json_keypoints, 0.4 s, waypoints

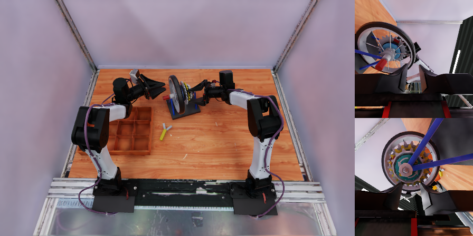R 417 -30 149, 19 94 -30, -52 -16 -84, 53. L 416 103 220, 55 -84 0, 0 0 100, 36. Camera -181 8 936, 51 3 -86, 2 -100 -2
{"right": {"points": [395.0, -142.8, 184.6, 436.4, -24.5, 179.5, 398.4, -36.3, 118.4]}, "left": {"points": [350.7, 203.9, 220.1, 416.4, 103.5, 248.1, 416.4, 103.5, 192.3]}}

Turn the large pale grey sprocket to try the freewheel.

{"right": {"points": [414.8, -131.7, 213.9, 436.3, -19.1, 174.7, 412.4, -26.8, 153.3]}, "left": {"points": [350.7, 204.0, 220.0, 416.4, 103.6, 248.1, 416.4, 103.5, 192.0]}}
